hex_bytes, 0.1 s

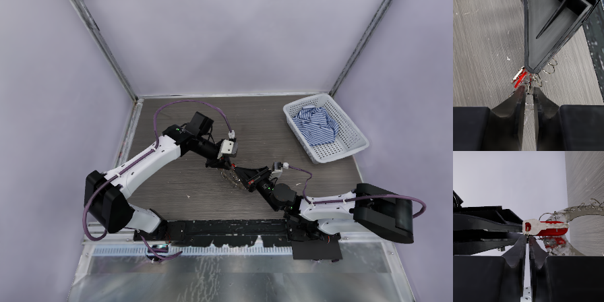R 27 675 304, -57 1 82, -3 100 -4, 5. L -9 668 315, 79 58 -19, -23 -1 -97, 10. Camera 856, -2 87 49, 100 3 0

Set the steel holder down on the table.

800800800800800800FFF7F47FB80A7FE7FE7F2E5C
